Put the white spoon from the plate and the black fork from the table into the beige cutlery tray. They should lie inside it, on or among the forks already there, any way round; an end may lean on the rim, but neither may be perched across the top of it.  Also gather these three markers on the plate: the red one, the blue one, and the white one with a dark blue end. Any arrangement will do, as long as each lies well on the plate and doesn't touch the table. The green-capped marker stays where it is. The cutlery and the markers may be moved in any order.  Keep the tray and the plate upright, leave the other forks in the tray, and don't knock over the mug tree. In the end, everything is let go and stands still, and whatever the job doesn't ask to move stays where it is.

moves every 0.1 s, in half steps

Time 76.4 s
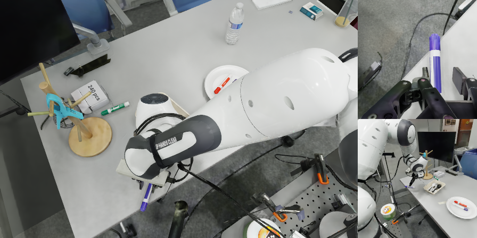C562 R473697285488588453403501526039e566561286

R501496478
R502492479
R503492481
R503490481
R504492483
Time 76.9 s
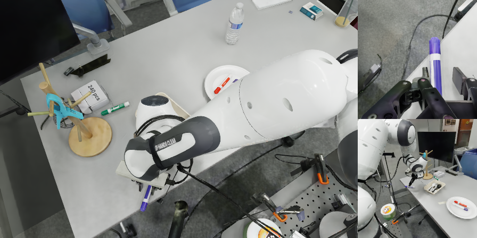C562 R473698284488587452404501527039e565562286

R504492489
R505492496
R506492499
R505492502
R505492502
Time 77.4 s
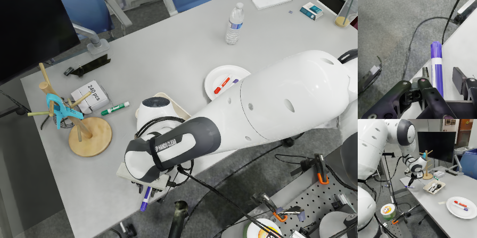C562 R473697282487587452404501527039e566561285

R503494503
R502498504
hold
hold
hold
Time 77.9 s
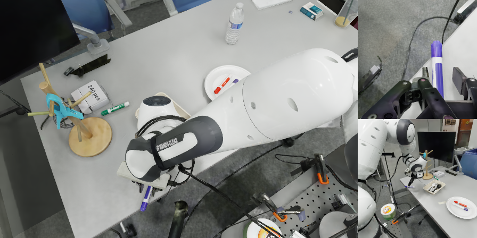C562 R473697282487587452404500527039e566560285

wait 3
R496512500500498500500
R494520501500496500500
R491528500
R491532500
R488536503
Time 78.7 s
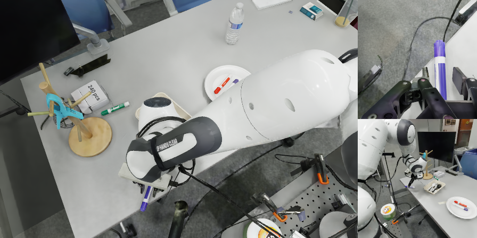C562 R474698282488586451403501526039e566561286

R485536505
R483532505
R483530505
R483524505
R483520505
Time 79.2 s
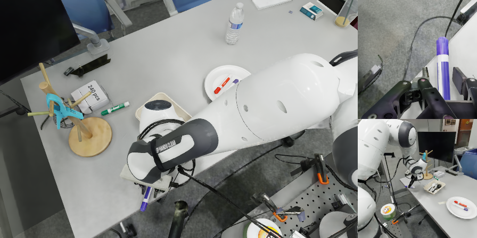C562 R474702282488586451403501525039e565563286

R485516505
R485514505
R486512504502498499460
R490510502502498499460
R494508501502498499463
